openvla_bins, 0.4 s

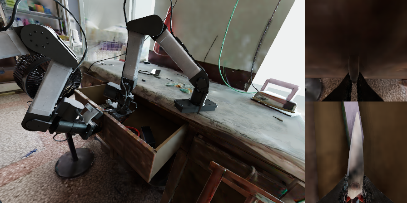R -188 124 672, -33 83 45, 58 -20 79, 21. L -261 134 599, 44 28 85, 76 39 -52, 9. Camera 498, 15 -88 -44

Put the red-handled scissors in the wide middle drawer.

127 127 128 128 128 129 92 128 128 128 128 128 128 0
